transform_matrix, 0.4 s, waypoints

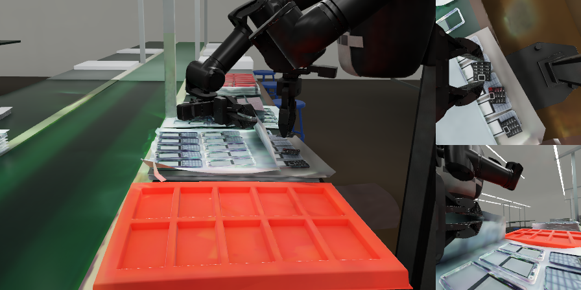R 300 -52 127, -55 84 2, -3 0 -100, 11. L 193 -151 61, 0 0 -100, 39 92 0, 48. Camera 393 1088 397, 0 -96 -29, -100 -1 1
right matrix: 0.837 -0.034 -0.547 0.300 0.547 -0.003 0.837 -0.052 -0.030 -0.999 0.016 0.127; gripper: 0.011
left matrix: -0.920 0.391 0.003 0.193 0.391 0.920 -0.002 -0.151 -0.003 -0.001 -1.000 0.061; gripper: 0.048

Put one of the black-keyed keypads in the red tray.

right matrix: 0.835 -0.034 -0.549 0.300 0.549 -0.003 0.836 -0.052 -0.030 -0.999 0.017 0.127; gripper: 0.000
left matrix: -0.978 0.189 -0.089 0.198 0.198 0.975 -0.104 -0.008 0.067 -0.120 -0.991 0.056; gripper: 0.036
